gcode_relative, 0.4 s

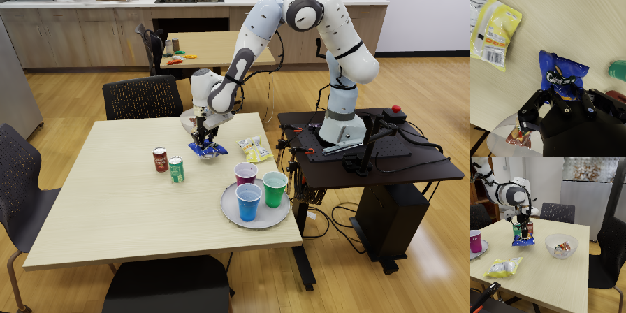R 581 -15 68, -1 1 -100, 78 63 -1, 45. Camera 578 1133 859, -9 -80 -60, -99 11 0

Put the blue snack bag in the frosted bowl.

G91 G1 X0.2 Y-0.2 Z14.6 A0.0 B0.0 C0.0 S44.3
